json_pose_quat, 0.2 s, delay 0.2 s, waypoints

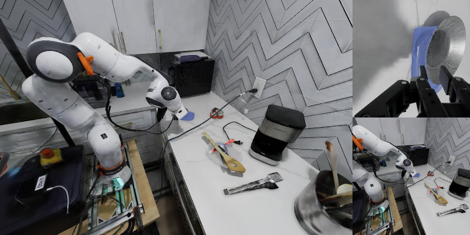R 464 134 75, 39 52 -76, 46 60 65, 24. Camera 121 -550 586, 35 74 -58, 90 -44 -1
{"arm": {"position": [0.464, 0.134, 0.075], "rotation": [0.110, 0.301, 0.888, 0.331], "gripper": 0.024}}

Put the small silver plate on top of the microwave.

{"arm": {"position": [0.466, 0.134, 0.075], "rotation": [0.113, 0.299, 0.887, 0.332]}}
